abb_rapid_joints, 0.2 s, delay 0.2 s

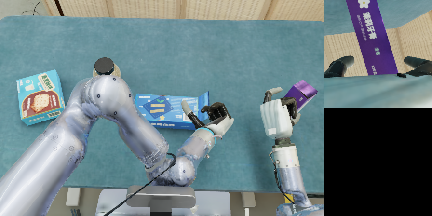R joints 13 -101 12 -67 -94 88 -92, 407 -365 154, 64 -68 -35, 77 57 29, 80, tips 3 85 126, -9 152 136, -17 81 89, -32 82 77, -48 77 69. L joints -116 -103 -17 -93 -23 66 163, 386 -94 161, 75 56 -35, 24 -73 -64, 90, tips 15 74 134, 26 154 141, 39 79 103, 47 79 80, 66 76 77. Camera 5 -3 872, 46 1 -89, 4 -100 0
T_ROB_R: MoveAbsJ [13.0,-101.0,12.4,-67.0,-94.1,88.0,-91.8], vmax, fine, tool0;
T_ROB_R: g_MoveTo 79.8;
T_ROB_R: Set_thumb [2.5,84.8,125.7];
T_ROB_R: Set_index [-9.0,152.1,135.6];
T_ROB_R: Set_middle [-17.2,80.7,88.9];
T_ROB_R: Set_ring [-32.4,81.7,77.1];
T_ROB_R: Set_little [-48.3,76.6,69.1];
T_ROB_L: MoveAbsJ [-116.1,-103.0,-17.2,-93.4,-23.3,65.6,162.9], vmax, fine, tool0;
T_ROB_L: g_MoveTo 89.9;
T_ROB_L: Set_thumb [14.8,73.9,134.2];
T_ROB_L: Set_index [26.5,154.4,140.7];
T_ROB_L: Set_middle [39.1,79.4,103.0];
T_ROB_L: Set_ring [47.3,79.4,79.6];
T_ROB_L: Set_little [66.4,75.7,77.1];

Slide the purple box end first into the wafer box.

T_ROB_R: MoveAbsJ [13.1,-101.5,12.2,-66.6,-93.8,87.2,-92.8], vmax, fine, tool0;
T_ROB_R: g_MoveTo 87.3;
T_ROB_R: Set_thumb [2.6,85.2,125.4];
T_ROB_R: Set_index [-9.0,151.9,135.6];
T_ROB_L: MoveAbsJ [-117.0,-103.8,-17.7,-92.1,-23.8,65.1,163.3], vmax, fine, tool0;
T_ROB_L: g_MoveTo 88.1;
T_ROB_L: Set_thumb [14.8,73.7,134.3];
T_ROB_L: Set_index [26.4,154.6,140.7];
